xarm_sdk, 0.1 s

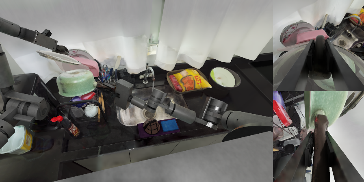R 590 62 306, 66 75 5, 18 -22 96, 17. L 701 242 512, 47 -45 -76, -65 -76 5, 16. Base. Head -11 52. Camera 61 -12 892, 61 -13 -78, -20 -98 0
right.set_servo_cartesian([589.8, 62.5, 305.8, 87.0, -16.5, 139.3])
right.set_gripper_position(149)
left.set_servo_cartesian([700.6, 241.8, 511.8, 176.1, -40.6, -38.0])
left.set_gripper_position(140)
base.move(0.0, 0.0, 0.0)
head.move(-11.4, 51.5)

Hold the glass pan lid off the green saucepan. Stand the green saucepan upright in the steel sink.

right.set_servo_cartesian([581.0, 20.7, 308.3, 86.0, -19.9, 142.0])
right.set_gripper_position(0)
left.set_servo_cartesian([695.4, 241.8, 530.5, 179.4, -41.7, -42.9])
left.set_gripper_position(0)
